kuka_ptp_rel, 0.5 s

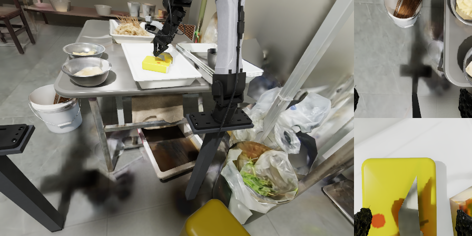R joints 10 115 88 -46 -19 -54, 427 -178 84, 20 36 -91, 91 -41 4, 81. L joints 13 77 98 -85 6 10, 271 358 312, 45 0 -90, 2 -100 1, 94. Camera -334 -31 342, 71 -28 -64, -26 -96 13

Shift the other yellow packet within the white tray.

R: PTP_REL {A1 0.09, A2 -0.15, A3 -0.06, A4 0.15, A5 0.15, A6 0.14}
R: GRIP(80.4)
